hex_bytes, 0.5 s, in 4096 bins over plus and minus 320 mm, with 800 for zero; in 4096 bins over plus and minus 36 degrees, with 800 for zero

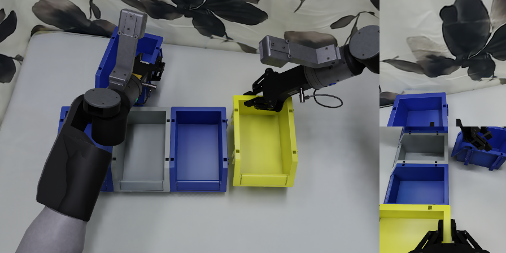R 126 718 355, -70 71 -1, 1 3 100, 11. L -92 737 463, 20 59 79, 96 3 -26, 37. Camera 850, 0 93 38, 100 0 0

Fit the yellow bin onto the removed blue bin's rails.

817808826800800800FFF80080080080080080076F
